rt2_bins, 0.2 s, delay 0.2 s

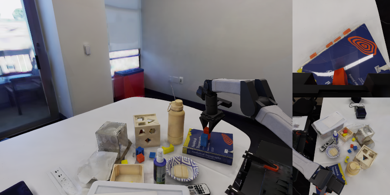R 433 -294 114, -9 -19 -98, -94 34 2, 33. Camera 174 512 619, 60 -71 -37, -77 -63 -2

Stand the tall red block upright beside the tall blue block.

0 126 132 124 127 128 126 191
